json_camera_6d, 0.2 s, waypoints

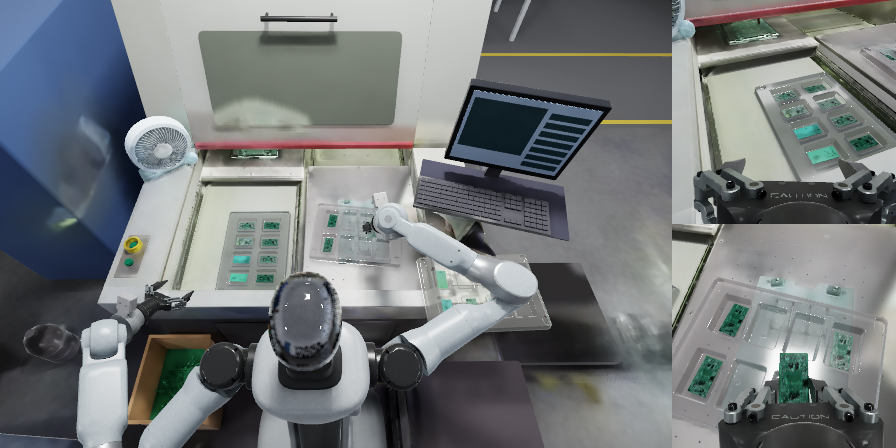R 126 18 1308, -11 11 99, 98 -15 12, 33. L -516 205 1173, 27 -30 91, 93 31 -17, 101. Camera 1239, 1 -56 -83
{"right": {"position": [0.126, 0.018, 1.308], "rotation": [-0.164, -0.982, 0.094, 0.981, -0.153, 0.122], "gripper": 0.033}, "left": {"position": [-0.516, 0.205, 1.173], "rotation": [0.233, -0.901, -0.367, 0.934, 0.312, -0.172], "gripper": 0.101}}

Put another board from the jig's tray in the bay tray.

{"right": {"position": [0.140, 0.029, 1.294], "rotation": [-0.181, -0.980, 0.084, 0.977, -0.170, 0.128], "gripper": 0.000}, "left": {"position": [-0.516, 0.205, 1.173], "rotation": [0.233, -0.901, -0.367, 0.934, 0.312, -0.172], "gripper": 0.101}}
